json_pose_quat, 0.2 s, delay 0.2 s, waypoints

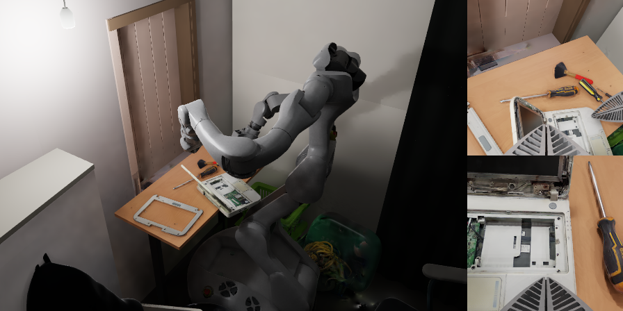R 415 -105 63, 35 41 -84, 84 -53 8, 0. L 479 128 307, 29 -55 -79, -68 -69 23, 0. Camera -235 1462 1308, 31 -77 -56, -93 -37 0
{"right": {"position": [0.415, -0.105, 0.063], "rotation": [0.097, -0.836, -0.473, -0.262], "gripper": 0.000}, "left": {"position": [0.479, 0.128, 0.307], "rotation": [0.221, 0.887, -0.324, 0.242], "gripper": 0.000}}

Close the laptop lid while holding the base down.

{"right": {"position": [0.416, -0.105, 0.063]}, "left": {"position": [0.498, 0.098, 0.307], "rotation": [0.207, 0.884, -0.330, 0.258]}}
